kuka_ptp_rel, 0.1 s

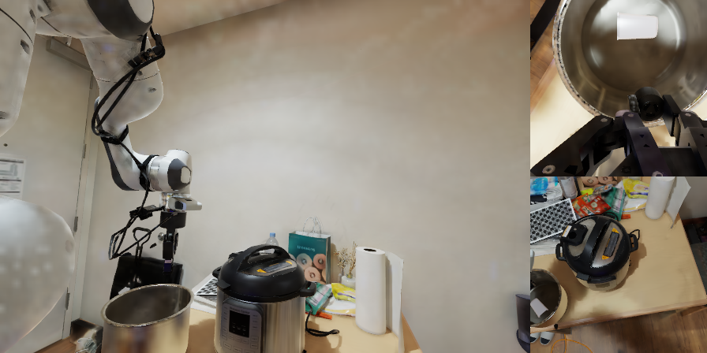R joints 20 3 3 -130 2 133 74, 480 210 255, -2 1 -100, 78 62 -1, 27. Camera -31 -299 487, 92 38 8, 37 -93 4

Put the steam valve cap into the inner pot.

PTP_REL {A1 0.00, A2 0.21, A3 -0.01, A4 -0.18, A5 -0.01, A6 0.39, A7 -0.01}
GRIP(0.1)
